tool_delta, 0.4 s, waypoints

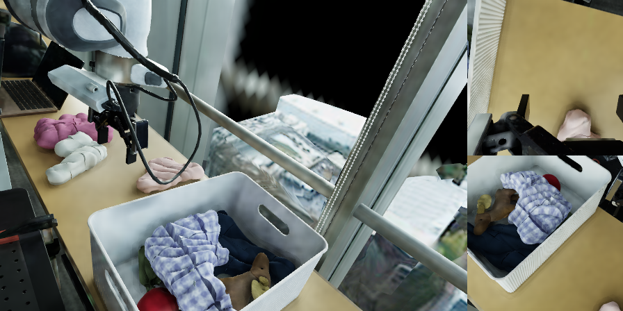R -177 356 550, -2 100 1, -83 -2 56, 88. Camera 554, 11 48 87, 97 -22 0

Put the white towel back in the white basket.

R473660528501500484501
